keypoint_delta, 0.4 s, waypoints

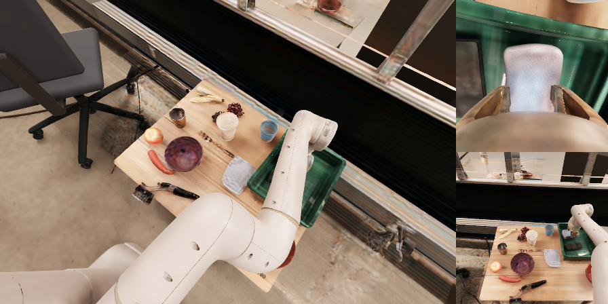R 266 798 382, 8 99 15, 44 -17 88, 68. Camera 876, 0 89 45, 100 0 0

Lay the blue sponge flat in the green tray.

R501529500519493535484507465
